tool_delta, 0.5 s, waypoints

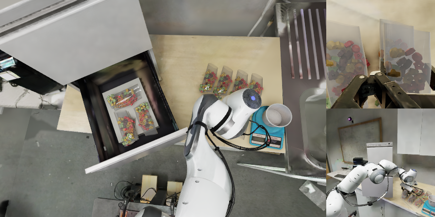R 132 895 192, -24 97 7, -92 -26 29, 60. Camera 952, -11 96 25, 99 11 0

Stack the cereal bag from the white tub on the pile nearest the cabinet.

R498499501500500500500
